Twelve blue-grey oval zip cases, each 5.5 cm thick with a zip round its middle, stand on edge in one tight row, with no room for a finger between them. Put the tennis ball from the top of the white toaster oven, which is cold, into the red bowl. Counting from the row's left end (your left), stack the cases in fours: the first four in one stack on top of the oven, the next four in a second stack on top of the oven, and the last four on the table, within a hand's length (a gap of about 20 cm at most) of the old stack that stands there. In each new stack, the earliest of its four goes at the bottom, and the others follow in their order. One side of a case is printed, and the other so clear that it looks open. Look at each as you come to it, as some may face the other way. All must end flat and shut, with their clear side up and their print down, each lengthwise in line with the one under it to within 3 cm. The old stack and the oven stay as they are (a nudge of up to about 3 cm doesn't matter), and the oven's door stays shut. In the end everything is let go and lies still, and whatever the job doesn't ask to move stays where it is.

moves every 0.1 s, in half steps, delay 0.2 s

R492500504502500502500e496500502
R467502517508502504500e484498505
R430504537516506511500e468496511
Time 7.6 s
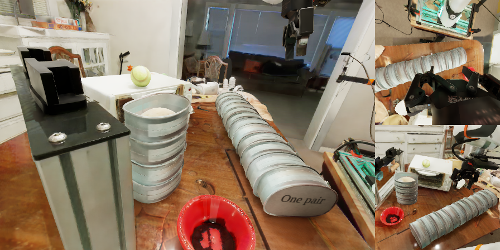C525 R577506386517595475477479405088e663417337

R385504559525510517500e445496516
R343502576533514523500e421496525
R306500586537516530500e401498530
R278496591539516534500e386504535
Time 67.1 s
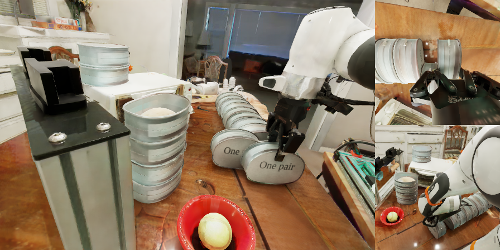C525 R568567358500600500501500400056e645417339

hold
hold
hold
R490460494
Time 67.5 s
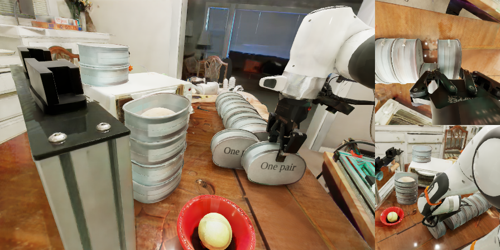C525 R569567358500600499502499400056e646417338

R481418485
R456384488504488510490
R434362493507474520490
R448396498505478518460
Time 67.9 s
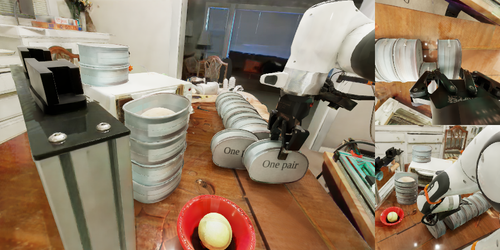C525 R567561357501600499504499400055e652417337

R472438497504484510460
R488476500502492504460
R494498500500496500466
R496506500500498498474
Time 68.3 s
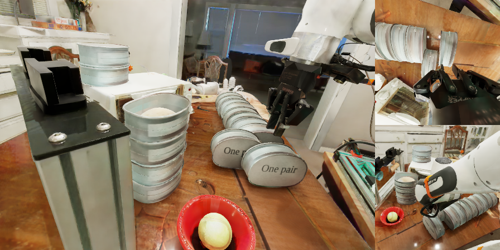C525 R561547356492600501513502401027e663417334

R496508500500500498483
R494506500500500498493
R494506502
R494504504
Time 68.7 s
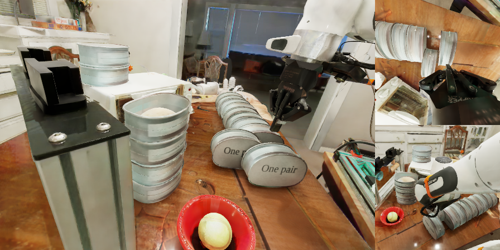C525 R561547356493600501514502401000e663417334

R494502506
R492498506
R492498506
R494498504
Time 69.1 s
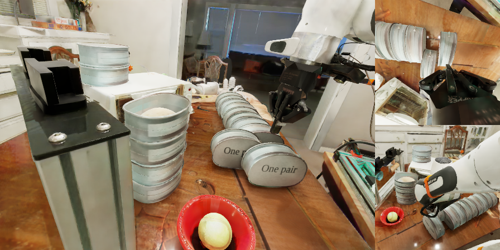C525 R561548356493600501514502401000e662417335

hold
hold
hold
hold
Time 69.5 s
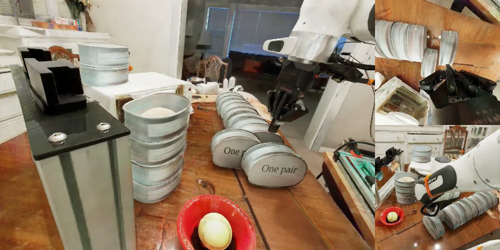C525 R560547356493600501514502401000e661417335

R522506497500504498540
R540510496498508496540
R554514496498510494540
R552510496498508494531
